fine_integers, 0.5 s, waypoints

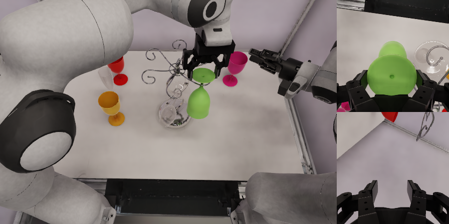R 501 -282 325, 60 79 -12, -29 35 89, 47. L 369 -86 373, -20 1 -98, -13 99 3, 72. Camera -98 9 947, 50 2 -87, 3 -100 -1
50058,-28169,32498,1832,19347,14666,4662,36877,-8644,37265,1993,-29340,-279,7240

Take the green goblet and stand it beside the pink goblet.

48793,-28356,32896,1511,19535,14596,4636,36865,-8719,37258,1970,-29327,-293,3227
